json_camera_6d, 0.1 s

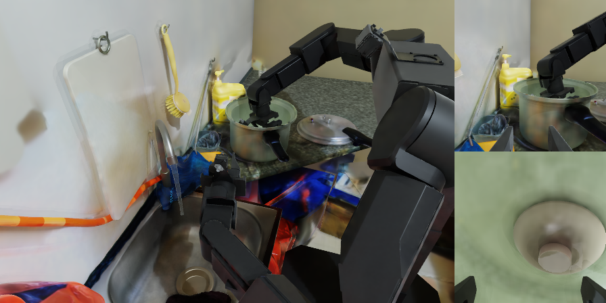R 157 -63 1149, 29 83 48, -47 -32 83, 75. L 1 13 751, 11 -75 65, 99 6 -10, 24. Camera 656, 0 -82 -57
{"right": {"position": [0.157, -0.063, 1.149], "rotation": [-0.838, 0.459, -0.295, -0.465, -0.318, 0.826], "gripper": 0.075}, "left": {"position": [0.001, 0.013, 0.751], "rotation": [-0.037, -0.654, -0.756, 0.993, 0.062, -0.102], "gripper": 0.024}}

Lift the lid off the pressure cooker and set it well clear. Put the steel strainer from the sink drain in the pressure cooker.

{"right": {"position": [0.167, -0.059, 1.141], "rotation": [-0.834, 0.520, -0.185, -0.378, -0.292, 0.879], "gripper": 0.066}, "left": {"position": [0.001, 0.013, 0.751], "rotation": [-0.037, -0.653, -0.756, 0.993, 0.062, -0.102], "gripper": 0.025}}
